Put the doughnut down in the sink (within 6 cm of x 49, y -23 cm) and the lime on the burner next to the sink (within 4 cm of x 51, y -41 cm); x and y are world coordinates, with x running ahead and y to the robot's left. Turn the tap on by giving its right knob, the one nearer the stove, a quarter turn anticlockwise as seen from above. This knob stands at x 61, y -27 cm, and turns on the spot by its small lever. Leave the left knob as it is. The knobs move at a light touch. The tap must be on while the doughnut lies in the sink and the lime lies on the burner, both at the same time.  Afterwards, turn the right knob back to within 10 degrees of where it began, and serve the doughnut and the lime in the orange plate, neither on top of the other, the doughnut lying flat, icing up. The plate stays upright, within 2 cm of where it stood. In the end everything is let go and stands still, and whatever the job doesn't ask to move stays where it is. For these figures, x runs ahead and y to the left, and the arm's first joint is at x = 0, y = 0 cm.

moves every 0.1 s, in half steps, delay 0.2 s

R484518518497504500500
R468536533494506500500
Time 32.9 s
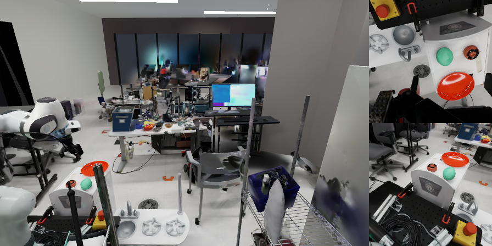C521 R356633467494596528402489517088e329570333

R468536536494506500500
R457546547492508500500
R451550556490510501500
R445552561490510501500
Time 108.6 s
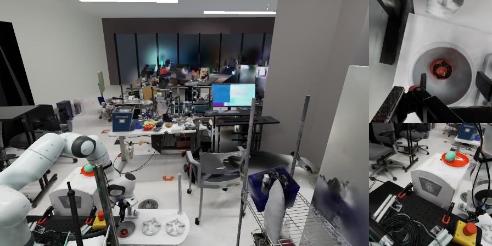C521 R391770504471596502476491597070e368609459

R505578517
R505570517
R504562518
R504554516
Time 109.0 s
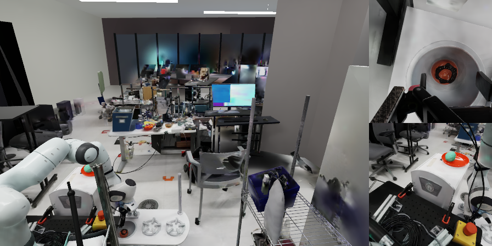C521 R391780505471596502476491597070e369618460

R504548516
R505536514
R505530514
R507528513
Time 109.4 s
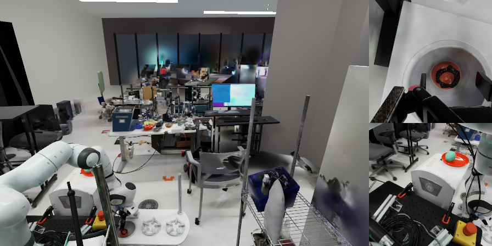C521 R390787505471596502475491597070e370624461

R505528511
R504528510
R504530510
R504526510
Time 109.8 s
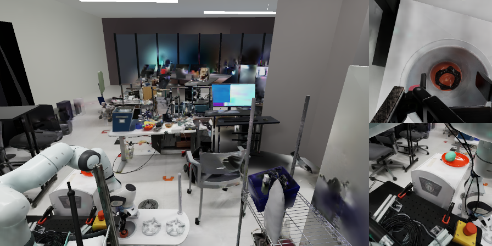C521 R390790506471596502475491596070e370628461

R505520511
R507514510
R507510510
R505510509
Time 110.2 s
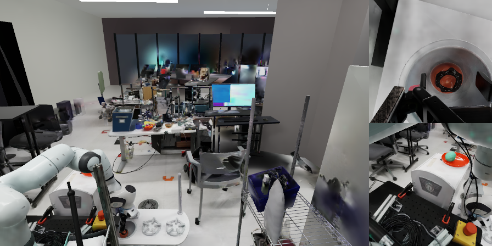C521 R389792506471596502475491596070e370629461

R507510507
R506510506
R504508504
R501504501
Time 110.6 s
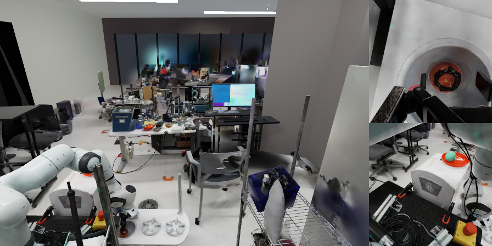C521 R390792507471596503475490596070e370630461

hold
hold
hold
hold
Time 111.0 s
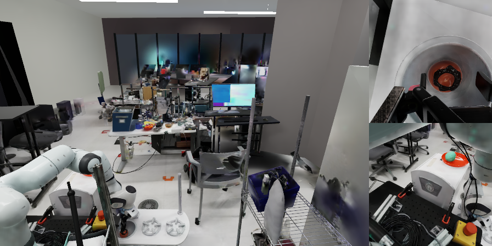C521 R390793507472596503476490596070e370632461

R501518501
R503538503
R503554506
R503560506
R503556506
R504544507
R504534507
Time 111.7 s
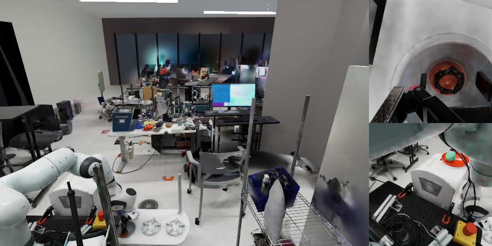C521 R390799507472596503475489596070e369637461

R504528507
R504524507
R504520504
R503520503
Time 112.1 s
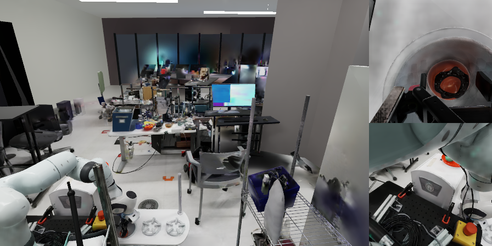C521 R391805508473596504475489596070e369644460

R503520500
R501520499
R500514497
R500510497
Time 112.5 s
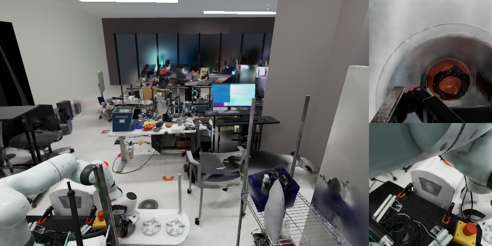C521 R391807509473596505475488596070e369646460

R500504497
R500502497
R499502496494500503500
R499502496494500503500
